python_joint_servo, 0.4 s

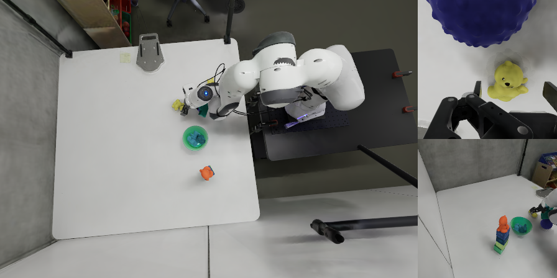R joints 7 52 -16 -116 -7 189 33, 646 -117 54, 37 -20 -90, 45 89 -2, 86. Camera 543 276 1131, -2 -15 -99, -99 12 0
arm.servo_j([0.119, 0.908, -0.283, -2.020, -0.128, 3.298, 0.584])
arm.gripper.move(0.086)

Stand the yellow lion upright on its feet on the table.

arm.servo_j([0.086, 0.999, -0.264, -1.940, -0.137, 3.348, 0.575])
